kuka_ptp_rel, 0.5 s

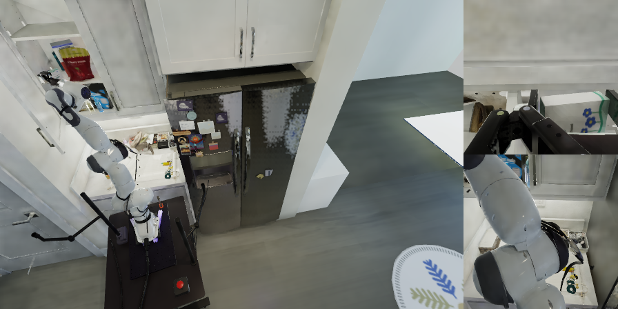R joints 1 5 25 -68 56 152 34, 639 326 851, 65 76 4, -2 -3 100, 70. Camera -940 -346 1503, 65 -24 -72, -34 -94 0

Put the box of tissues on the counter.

PTP_REL {A1 -0.13, A2 -21.35, A3 -10.91, A4 -22.61, A5 12.16, A6 -9.77, A7 -6.55}
GRIP(30.2)
